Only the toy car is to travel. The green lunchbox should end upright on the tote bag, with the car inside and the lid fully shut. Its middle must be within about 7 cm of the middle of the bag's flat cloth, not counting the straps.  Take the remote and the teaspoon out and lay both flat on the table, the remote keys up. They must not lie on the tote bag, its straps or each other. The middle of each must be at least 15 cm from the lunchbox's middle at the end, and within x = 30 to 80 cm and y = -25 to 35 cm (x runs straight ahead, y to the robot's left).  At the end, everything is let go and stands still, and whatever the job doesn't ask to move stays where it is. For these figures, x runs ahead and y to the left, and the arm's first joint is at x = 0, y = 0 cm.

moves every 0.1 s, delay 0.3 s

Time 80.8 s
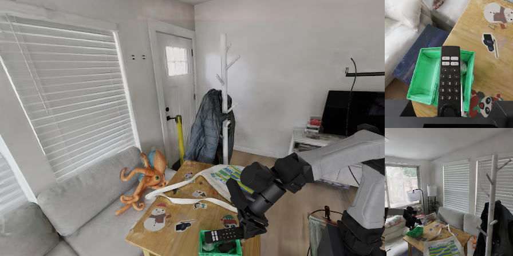C521 R534626335439579494491500600034

R497495500
R498495500
R498495500
R498496500
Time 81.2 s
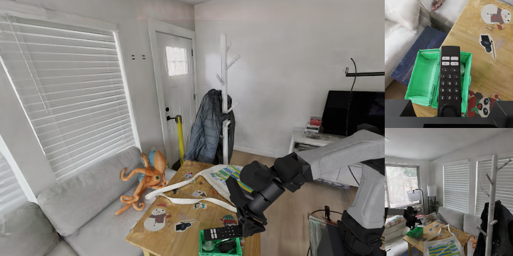C521 R533626336439579495492500600034

R498497500
R498497500
R498498500
hold
hold
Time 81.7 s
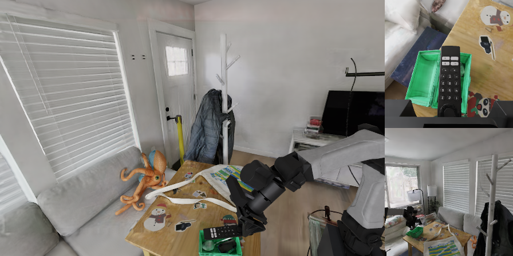C521 R533625336438578495492500600034

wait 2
R506503515500503500490
R512506530500505500490
R521514546500507499490
R529526552501507497490
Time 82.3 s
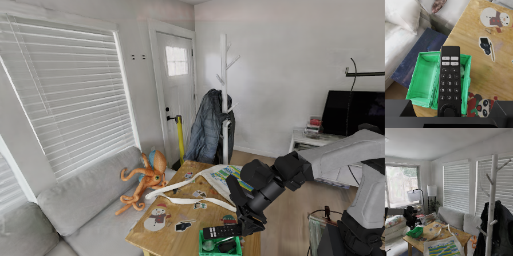C521 R532624337437578495492500600034

R529543542501505495490
R525554531500502494490
R521561513499499493490
R517564503499498493490
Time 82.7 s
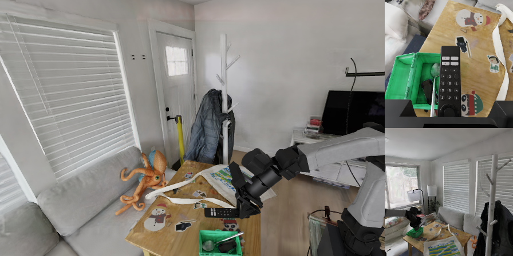C521 R535625353433574502504500600034

R515563496498497492490
R517564495498498490490
R517553495498498490490
R516543496498498491490
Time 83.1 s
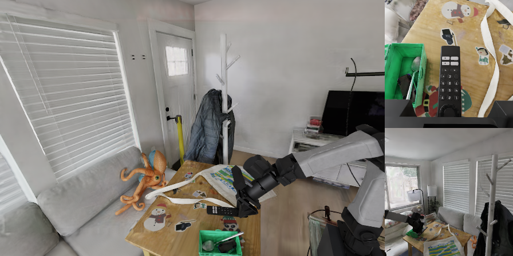C521 R537636360431572505507499600034

R515533496499499492490
R514528496499499492490
R515527496499499492490
R515526496499499492490
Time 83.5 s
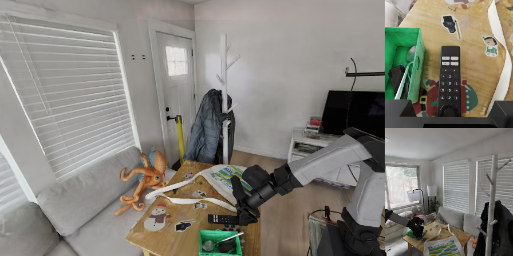C521 R538645360432573504506500600034

R515526496499499492490
R515526496499499492490
R513522496499499493490
R508513498500499496490
R503504499
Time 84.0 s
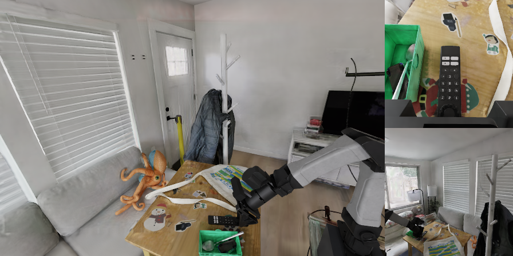C521 R539648360434575504506500600034

hold
hold
hold
R500500499500500500525
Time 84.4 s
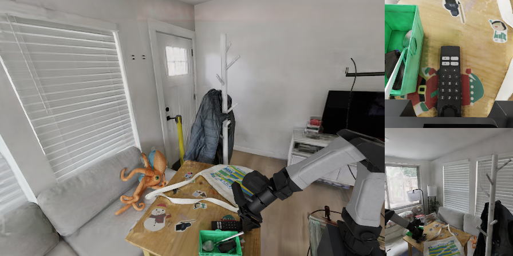C521 R542652359437578503505500600034

R500499500500500500525
R496482501501500505518
R493464502503500511500
R491448502504500515500
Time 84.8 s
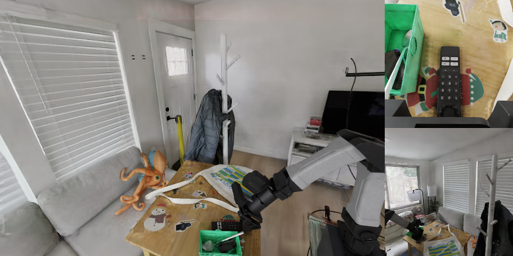C521 R542652359437578503505500600050

R491439502505500518500
R494448502504500515500
R497458501503500512500
R497469493501499501471
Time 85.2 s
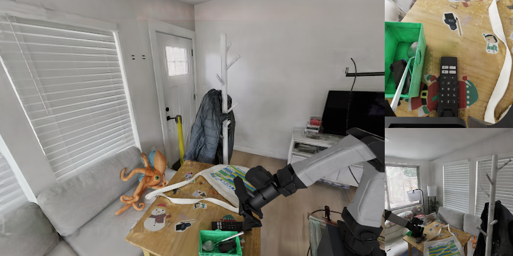C521 R540643360430571505505498600059

R496475485500498492471
R489474478499496484486
R481472473499495481508
R481481473499496479500
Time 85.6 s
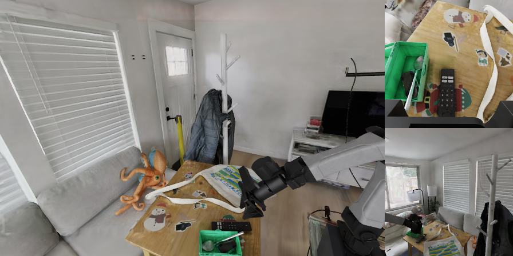C521 R540634360425566506505497600044

R482487473500497479500
R485492480500499485500
R486493486500501490500
R491493494501502496500
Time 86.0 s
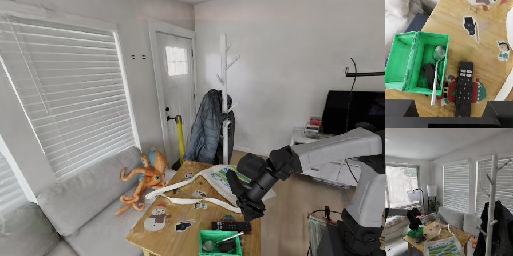C521 R540629350446584498495500600030

R492493498
R494493499
R495494500
R495494499
